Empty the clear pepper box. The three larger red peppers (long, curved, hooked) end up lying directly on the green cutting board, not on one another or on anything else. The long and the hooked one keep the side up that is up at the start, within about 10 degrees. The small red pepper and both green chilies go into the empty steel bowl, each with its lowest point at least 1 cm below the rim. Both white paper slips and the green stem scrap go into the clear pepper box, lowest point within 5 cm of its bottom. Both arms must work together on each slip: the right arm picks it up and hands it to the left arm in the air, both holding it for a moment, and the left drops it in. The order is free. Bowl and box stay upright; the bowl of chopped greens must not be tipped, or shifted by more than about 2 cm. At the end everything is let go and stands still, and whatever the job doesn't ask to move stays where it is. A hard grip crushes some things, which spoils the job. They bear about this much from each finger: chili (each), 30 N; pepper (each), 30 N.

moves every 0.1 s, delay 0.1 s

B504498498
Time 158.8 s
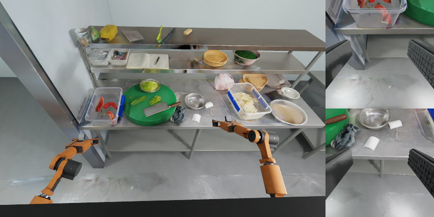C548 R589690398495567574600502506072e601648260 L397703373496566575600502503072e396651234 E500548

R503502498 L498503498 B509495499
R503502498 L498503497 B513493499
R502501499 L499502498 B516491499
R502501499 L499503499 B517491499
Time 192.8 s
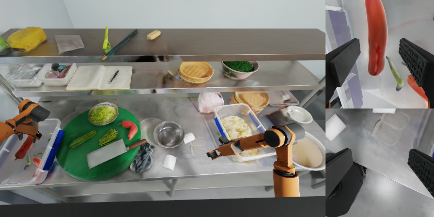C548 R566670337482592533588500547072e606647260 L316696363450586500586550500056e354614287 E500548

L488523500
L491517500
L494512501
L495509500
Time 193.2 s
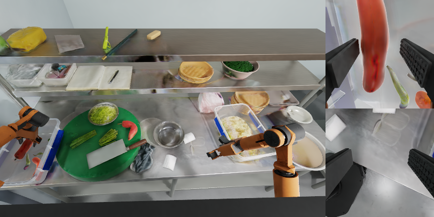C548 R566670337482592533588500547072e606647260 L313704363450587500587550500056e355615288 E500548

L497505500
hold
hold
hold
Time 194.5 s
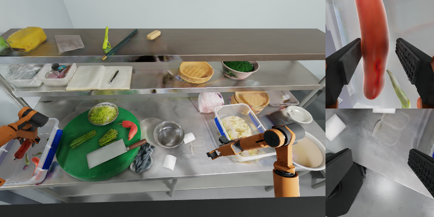C548 R566670337482592533588500547072e606647260 L311705364450587501587550500044e355614289 E500548

L499500500500500500491
L500500500500500500491
L500500500500500500491
L500501500500500500491
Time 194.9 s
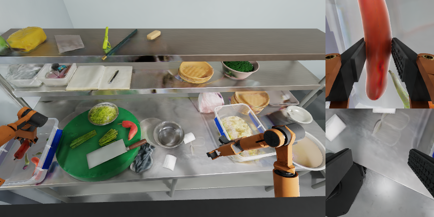C548 R566670337482592533588500547072e606647260 L310705364450586501586550500030e355614289 E500548

L500501500500500500491
L500500500500500500495
L500500499500500500495
L500501500500500500495
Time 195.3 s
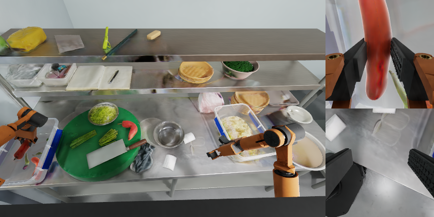C548 R566670337482592533588500547072e606647260 L309705364450586501586550500029e355614289 E500548

L500501500500500500505
hold
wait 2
L502490500
L503480500
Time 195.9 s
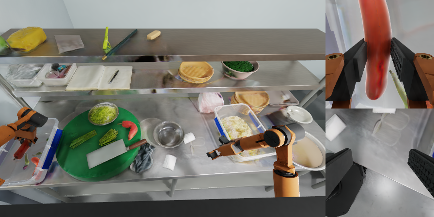C548 R566670337482592533588500547072e606647260 L310704364450586501586550500029e355614289 E500548

L507467501
L511457501
L520451504500502499500
L529449507500504499500
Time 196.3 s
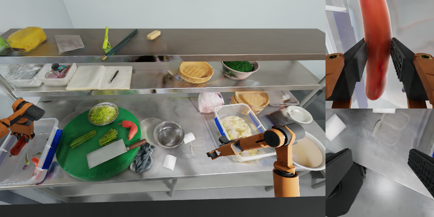C548 R566670337482593533588500547072e606647260 L314690364450587501587550499029e351612287 E500548

L540456512500505499500
L548465515500506499500
L555478518500508499500
L558487519500509498500
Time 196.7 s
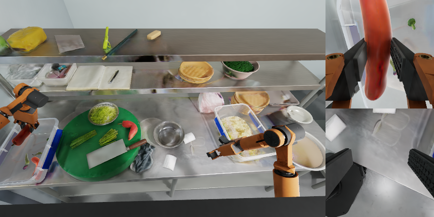C548 R566670337482593533588500547072e606647260 L331672369452587504587549493029e353609292 E500548

L561495520500509498500
L561498521500509498500e534507520
L561500520500509498500
L560500520500509498500
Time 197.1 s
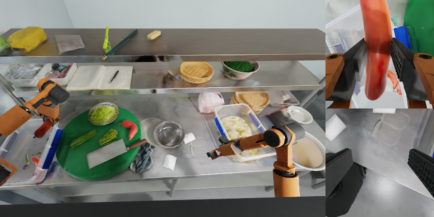C548 R566670337482593533588500547072e606647260 L357670378455589510587546481029e365611299 E500548

L556508519499508498500
L553515518500507499500
L535525512500505499500
L519533506500503499500
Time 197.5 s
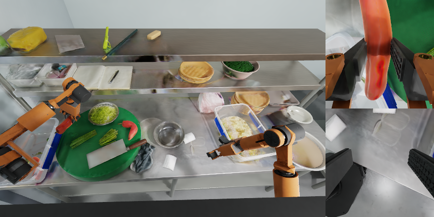C548 R566670337482593533588500547072e606647259 L379675385459590515585544471029e377613306 E500548

L507529502
L502523500
L501515500
L500511500
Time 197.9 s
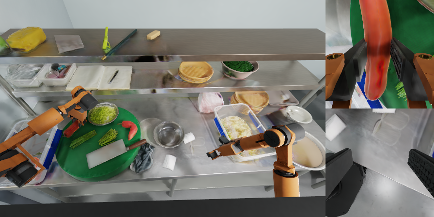C548 R566670337482593533588500547072e606647260 L381686386459590515585543470029e381615305 E500548

L500506500
hold
hold
hold
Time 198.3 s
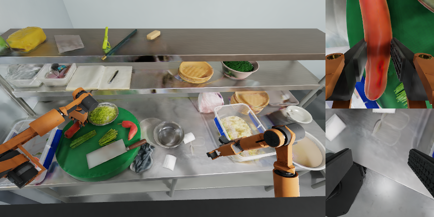C548 R566670337482593533588500547072e606647260 L381688386459590515585543470029e382616305 E500548

L500500500500500500522
L500500500500500500522
L500500500500500500517
hold
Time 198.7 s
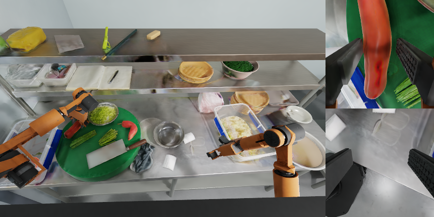C548 R566670337482593533588500547072e606647260 L381688386459590515585543470047e382616305 E500548

hold
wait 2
L504491499
L508482497
L502478489501494498500
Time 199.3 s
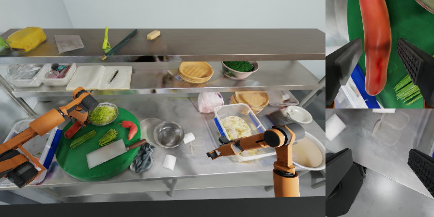C548 R566670337482593533588500547072e606647259 L382685386459590515585544470049e381616304 E500548

L494478480501488496500
L474488468502479492500
L459498460503472489500
L452502456502470489500
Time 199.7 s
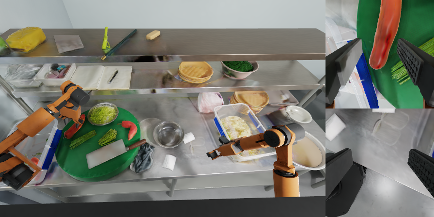C548 R566670337482593533588500547072e606647260 L377678376465593510593536492049e376617300 E500548

L454501456503470488500
L454501456503469488500
L453502456502469488500
L454502457503470488500
